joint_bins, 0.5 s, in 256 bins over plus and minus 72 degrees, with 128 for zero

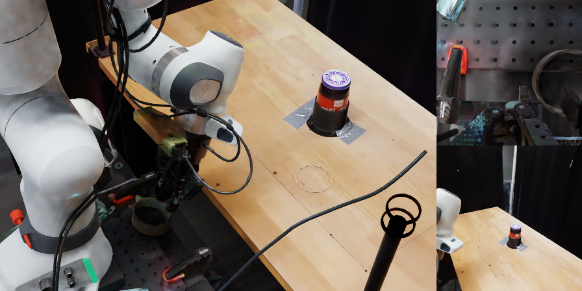R joints 4 -5 5 -168 -5 136 11, 196 21 71, -47 -14 -87, -7 99 -12, 36. Camera -93 -676 973, 35 61 -71, 87 -49 1

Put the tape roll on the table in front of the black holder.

128 142 126 128 123 142 132 106
